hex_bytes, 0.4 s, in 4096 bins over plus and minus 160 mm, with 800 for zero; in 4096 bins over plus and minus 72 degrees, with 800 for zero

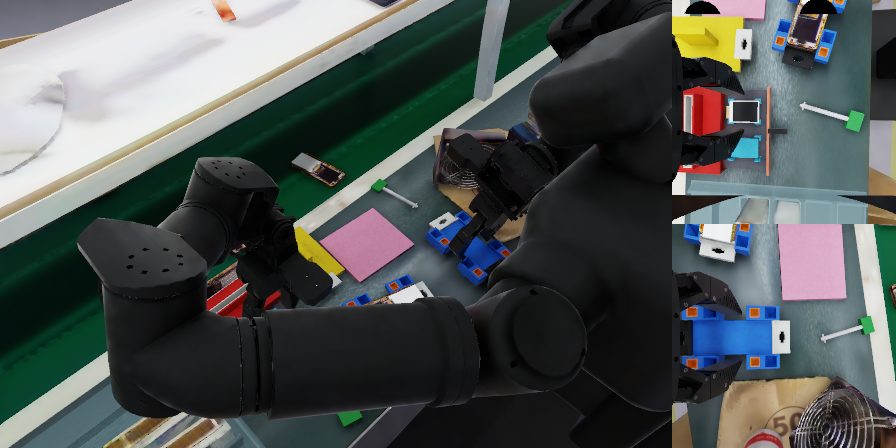R 269 820 636, -11 98 15, 81 0 59, 70. L -105 800 463, -2 100 2, -72 0 -70, 53. Camera 862, 0 77 64, 100 0 0

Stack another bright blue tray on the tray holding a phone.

7FC7F88168008028009FC800800800800800800823
